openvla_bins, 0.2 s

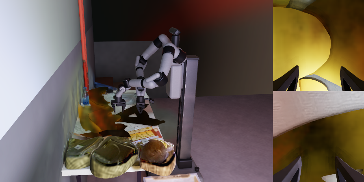R 31 160 1937, -2 93 36, 0 36 -93, 45. L -136 162 1846, 1 94 34, 97 -9 24, 55. Camera 840, 0 -94 -34

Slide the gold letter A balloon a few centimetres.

128 129 128 128 128 128 127 128 128 128 128 128 128 160
